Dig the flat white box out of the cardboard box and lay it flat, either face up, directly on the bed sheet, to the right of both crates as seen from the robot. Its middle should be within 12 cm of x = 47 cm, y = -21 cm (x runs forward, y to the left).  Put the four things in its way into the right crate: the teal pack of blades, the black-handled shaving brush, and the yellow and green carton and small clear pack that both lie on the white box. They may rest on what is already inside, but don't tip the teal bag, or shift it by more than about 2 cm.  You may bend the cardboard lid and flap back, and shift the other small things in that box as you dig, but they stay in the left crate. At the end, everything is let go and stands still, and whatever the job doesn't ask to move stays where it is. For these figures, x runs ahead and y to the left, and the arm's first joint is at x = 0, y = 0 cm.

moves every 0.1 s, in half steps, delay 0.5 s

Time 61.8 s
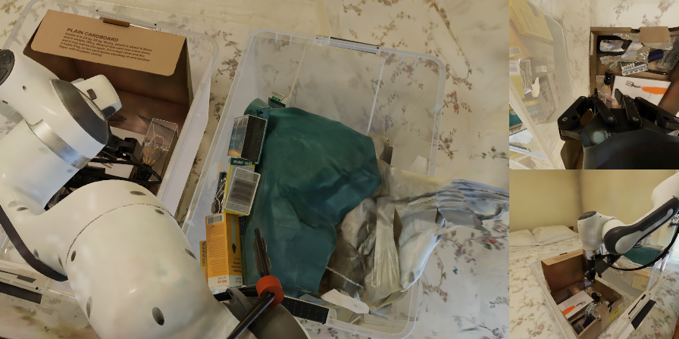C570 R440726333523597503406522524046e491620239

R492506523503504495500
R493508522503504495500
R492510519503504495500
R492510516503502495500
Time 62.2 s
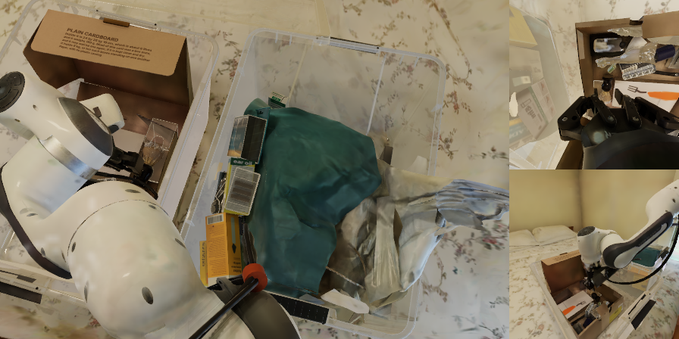C570 R439735333525597502407523529046e488625242

R494504513
R496498509
R500492507
R502492504
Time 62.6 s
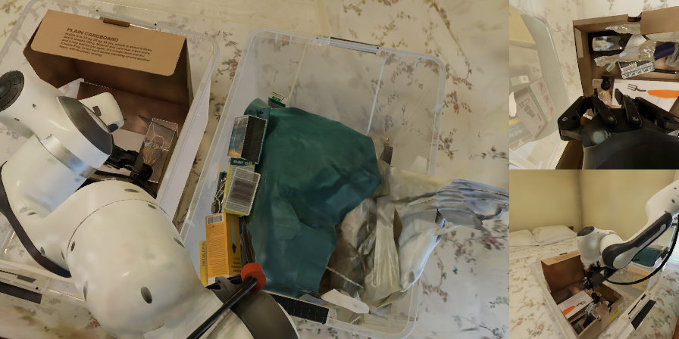C570 R438735334525597503407523530046e488626242

R503494499
R502498497
R503500495
R503500495
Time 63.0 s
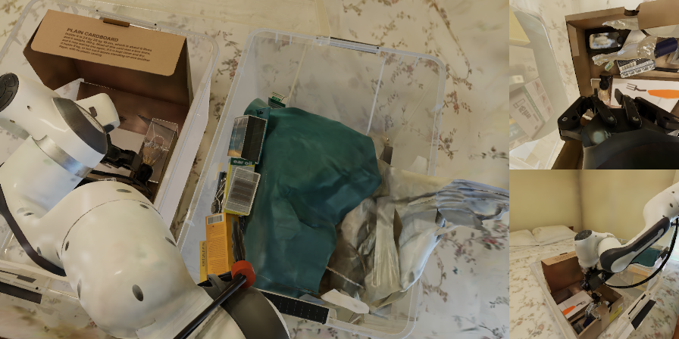C570 R437736336527596504408524531046e486628243

R503500495
R503500495
R503500495
R503500495
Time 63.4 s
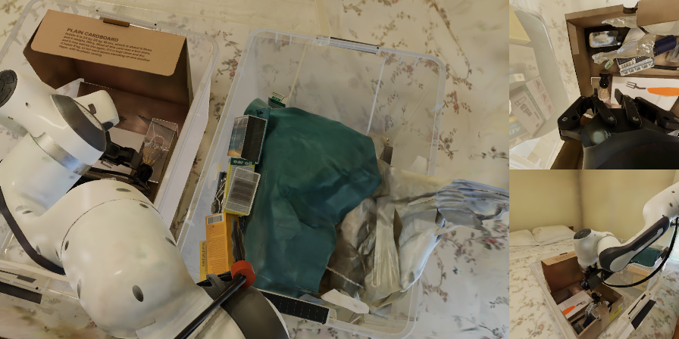C570 R437736336527596504408524531046e486628243

R503500495
R502500497
hold
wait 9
R507530500
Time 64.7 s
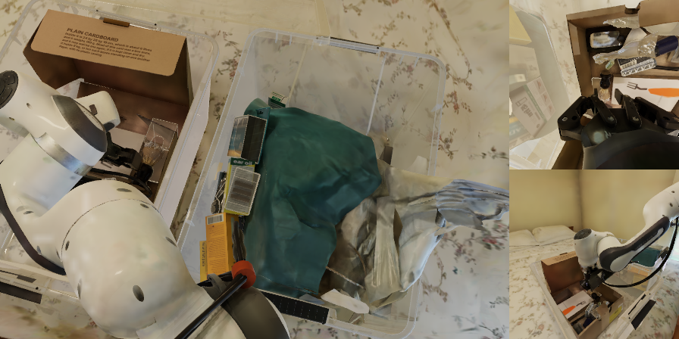C570 R438736336527596504408525531046e486628243

R516554501499498502500
R516552501
R517560504
R514560507500496500500
R512558508
R511552509
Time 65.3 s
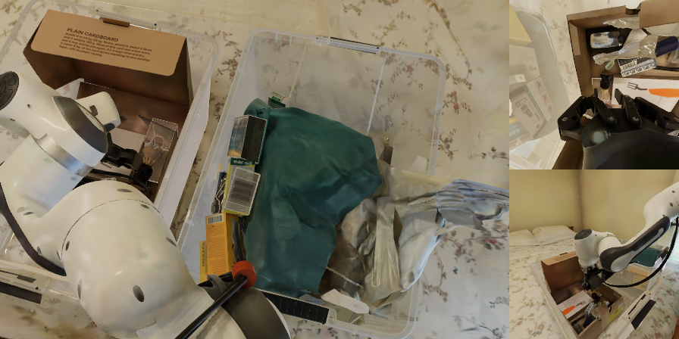C570 R438738335527596504408524531046e486628243

R506544509
R502538511
R499530512
R496526514
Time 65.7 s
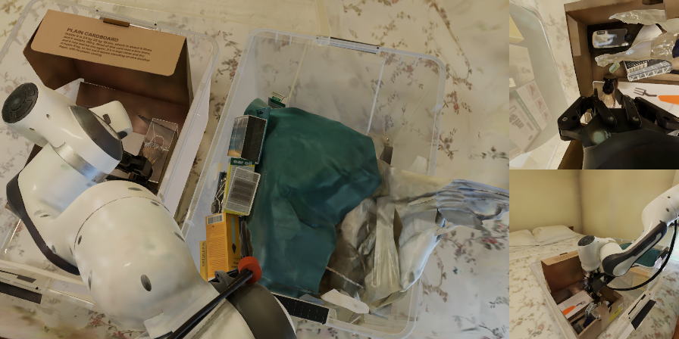C570 R441745335526596503408524529046e487629244

R493524514
R489524517
R492526516
R494528516
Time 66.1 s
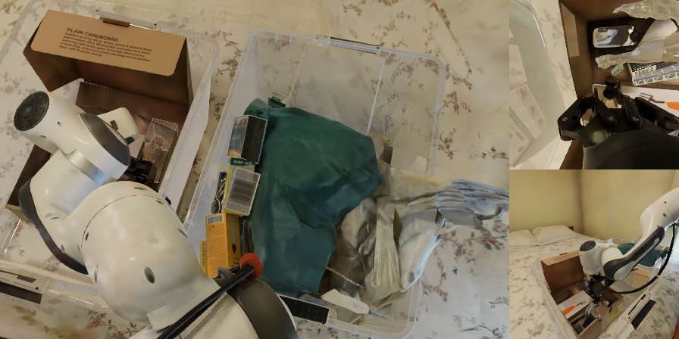C570 R442750334526596503407524529046e487631245

R494526516
R496520517
R495516518
R495514518
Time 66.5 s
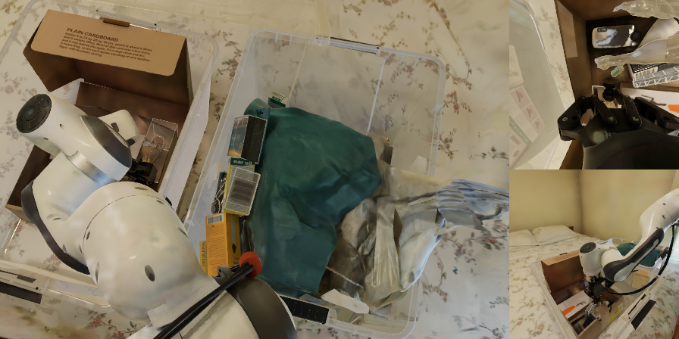C570 R442751334526597503407524528046e487632246

R495512518
R495512518
R495512518
R494510513
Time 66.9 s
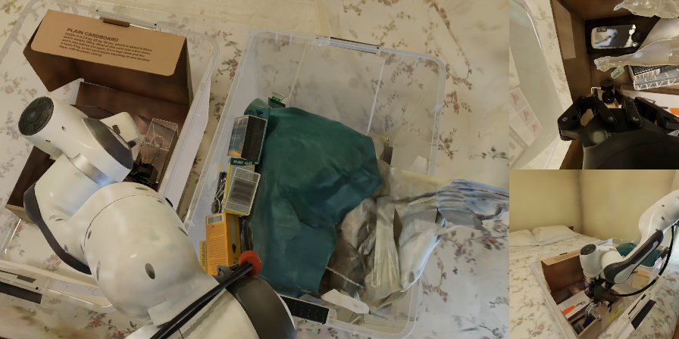C570 R442753334526597503407524528046e487633246

R494506508
R493504503
R496502499
R497498498
R497496498
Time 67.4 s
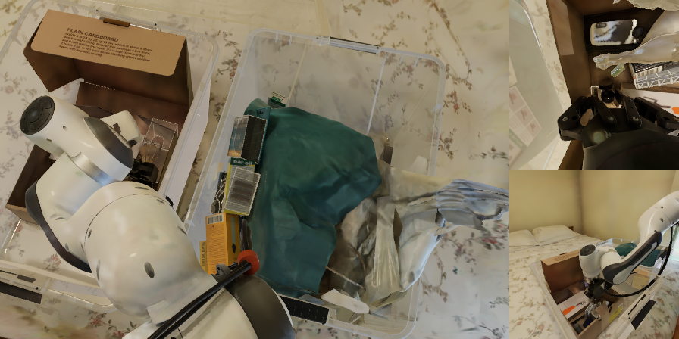C570 R442754336526596504407524529046e486634246

R497496498
R497496498499500502460
R497496498499500502460
R498496496499500502460
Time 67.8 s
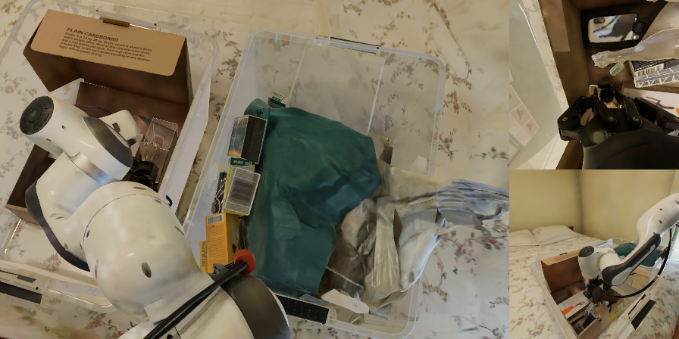C570 R442755336527596504407524528046e486636247

R503500495499500502462
R505500496499502502462
R505500496499502502462
R505500496
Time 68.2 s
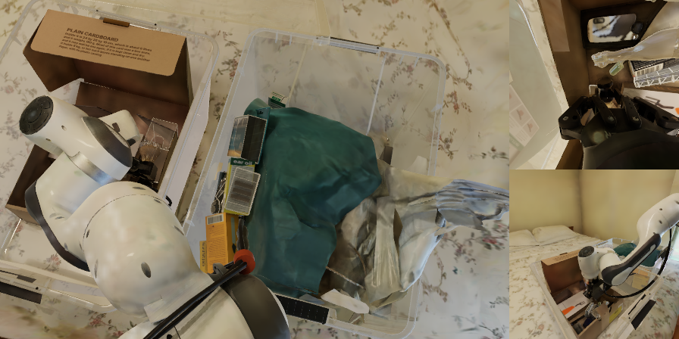C570 R441755337527596505407524529039e486636247

R505500496
R503500495
R503500495
R502500494
